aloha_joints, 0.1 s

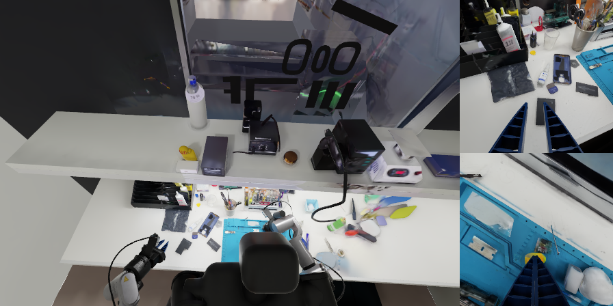R joints -18 -26 17 -97 -27 79 -96, 387 -181 16, 28 16 -95, 50 -86 0, 0. L joints 39 30 48 -124 -82 -67 -38, 239 407 229, 74 -32 -59, -38 -93 3, 20. Camera -42 78 1303, 64 -1 -77, -1 -100 1
[0.681, 0.531, 0.842, -2.162, -1.426, -1.175, -0.662, 0.20, -0.313, -0.450, 0.289, -1.701, -0.474, 1.373, -1.678, 0.00]

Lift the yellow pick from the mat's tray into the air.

[0.681, 0.531, 0.842, -2.162, -1.426, -1.175, -0.662, 0.20, -0.313, -0.457, 0.283, -1.692, -0.481, 1.373, -1.683, 0.00]
